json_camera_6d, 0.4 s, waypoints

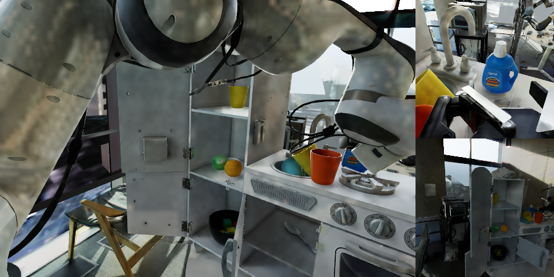R 438 29 682, 24 18 95, 96 11 -26, 88. Camera 712, 4 -97 -23
{"arm": {"position": [0.438, 0.029, 0.682], "rotation": [0.149, -0.978, 0.147, 0.959, 0.107, -0.263], "gripper": 0.088}}

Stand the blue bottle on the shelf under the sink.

{"arm": {"position": [0.453, 0.026, 0.683], "rotation": [0.144, -0.983, 0.116, 0.957, 0.108, -0.270], "gripper": 0.087}}
